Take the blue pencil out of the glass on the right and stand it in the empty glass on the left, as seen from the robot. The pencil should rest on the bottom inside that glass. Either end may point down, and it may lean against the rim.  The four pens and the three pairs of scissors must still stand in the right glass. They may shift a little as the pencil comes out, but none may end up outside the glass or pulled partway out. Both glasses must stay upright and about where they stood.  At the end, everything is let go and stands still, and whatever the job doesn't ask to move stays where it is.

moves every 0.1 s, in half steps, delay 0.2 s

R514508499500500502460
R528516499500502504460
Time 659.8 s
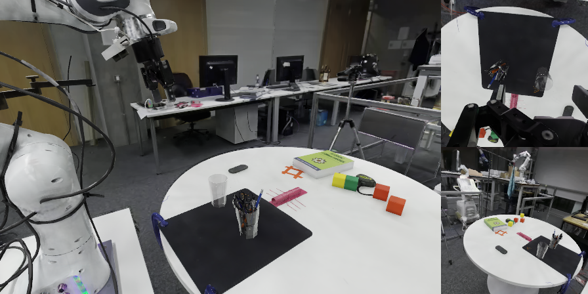C521 R461532418522598499439514578086e359489340

R564536498501504510460
R596552497499506514460
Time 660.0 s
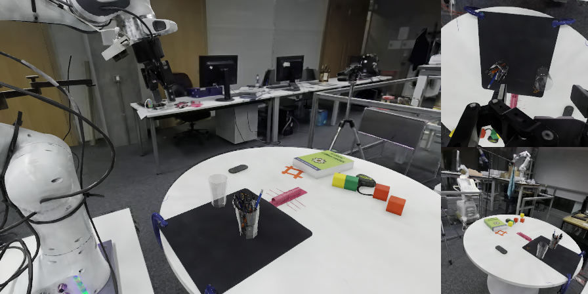C521 R461533418521598499439514578079e360489340

R628570494498508518468
R648582494498508522477
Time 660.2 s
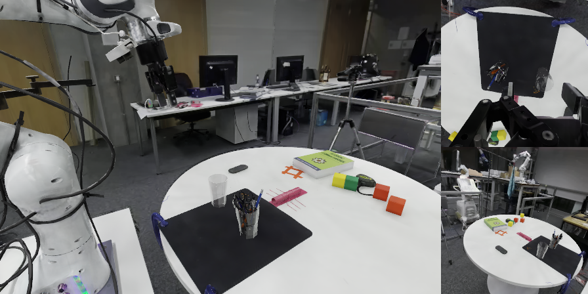C521 R464535419519598499440512579060e362487342

R658586495496508524486
R663586499496508524495
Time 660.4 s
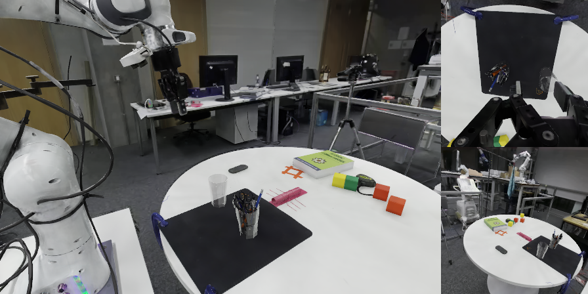C521 R472540418515599499441509580042e367483346

R663586501496508524500
R663586501496508522500
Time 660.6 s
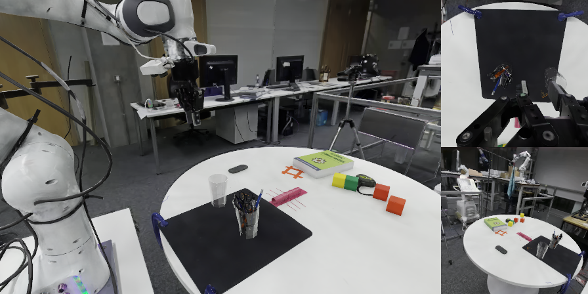C521 R483547417509600499443506582032e376477352

R661588501496508522500
R659592501498508522500
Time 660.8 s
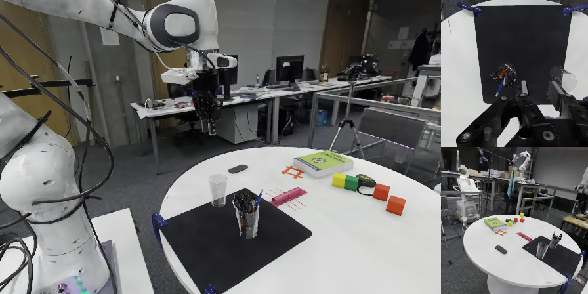C521 R493554417503600498445503584032e388473358

R653598502498508524500
R651602504500508524500
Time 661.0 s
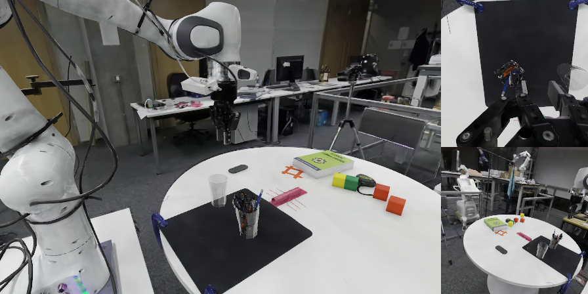C521 R504561416497600497447501585032e401471364

R639610507502508524500
R631614508502508524500
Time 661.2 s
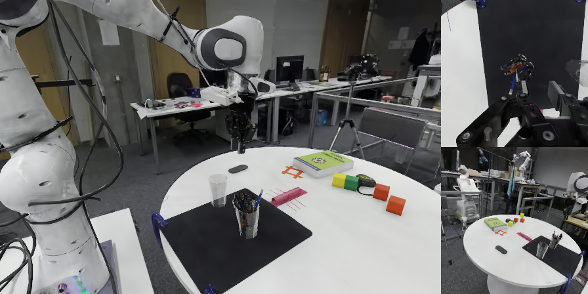C521 R514569415491600496450499586032e414472370

R603610508502508522500
R577600509504506520500
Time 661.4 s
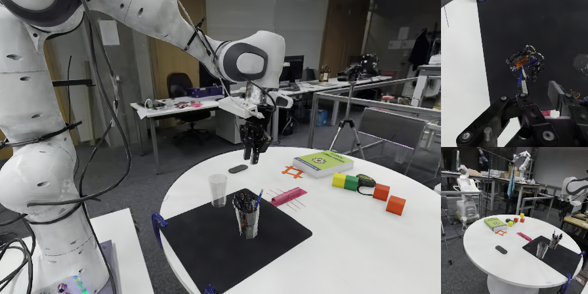C521 R523578415485599496452496588032e426475375

R547574508503504516500
R525548508503502512500
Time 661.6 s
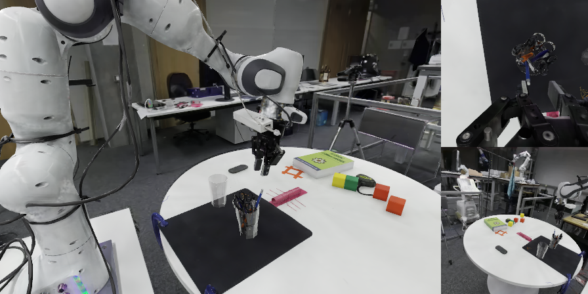C521 R530587414480598497454494589032e437479379

R513518507503502506500
R507498505
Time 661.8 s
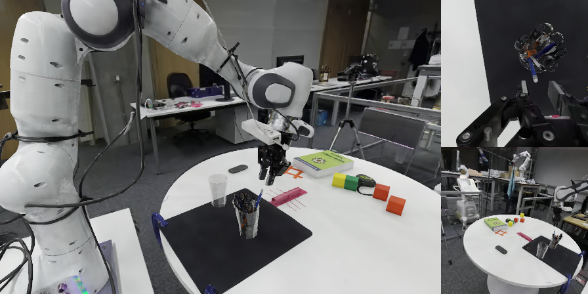C521 R533595415476597497456492589032e444483381

R502488504
R500486504
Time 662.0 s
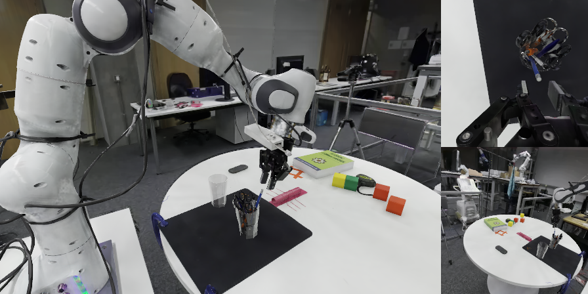C521 R534597415475597496456492590032e446484382

R500486502
R498488500
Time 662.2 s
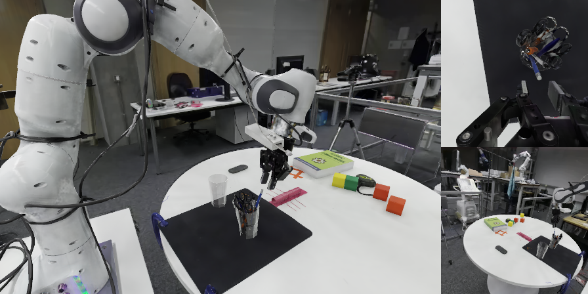C521 R534597415475597497456492590032e446485382

R498492498
R498494498
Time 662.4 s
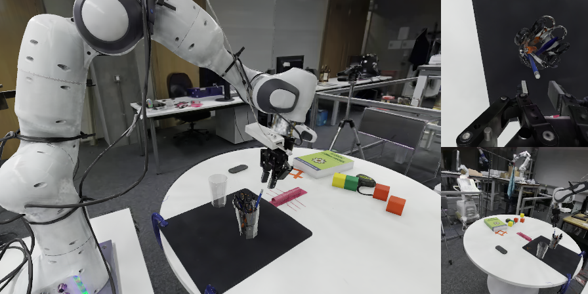C521 R535596416475597497457491590032e446485382

R496498498
hold
